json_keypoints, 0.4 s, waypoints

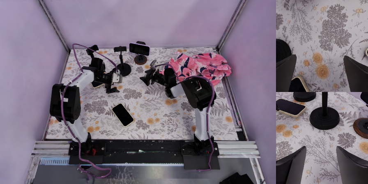R 437 -11 95, 55 83 -8, 83 -56 -1, 57. L 365 141 101, 11 -79 -60, -96 8 -28, 86. Camera -185 -8 955, 50 3 -87, 1 -100 -3
{"right": {"points": [370.5, -110.6, 104.5, 405.1, 10.2, 95.3, 469.0, -32.6, 94.5]}, "left": {"points": [351.1, 236.1, 173.3, 314.0, 145.5, 86.0, 415.4, 137.3, 115.8]}}

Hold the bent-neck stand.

{"right": {"points": [402.4, -58.5, 91.8, 446.9, 58.0, 108.1, 506.0, 10.8, 109.0]}, "left": {"points": [291.0, 198.5, 186.0, 239.2, 149.3, 76.0, 332.3, 106.5, 102.2]}}
